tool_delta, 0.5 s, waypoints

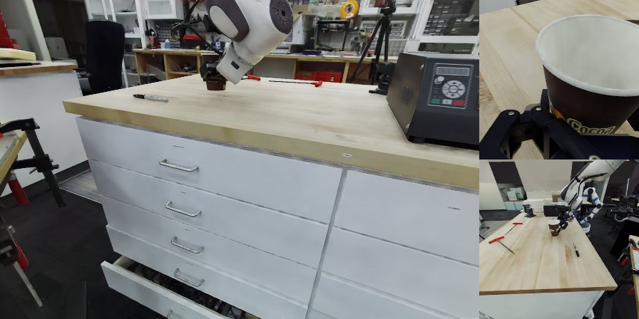R -77 102 790, -47 44 76, 85 0 52, 73. Camera 164, 1 45 89, 100 -2 0

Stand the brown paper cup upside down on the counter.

R501472474508433492499
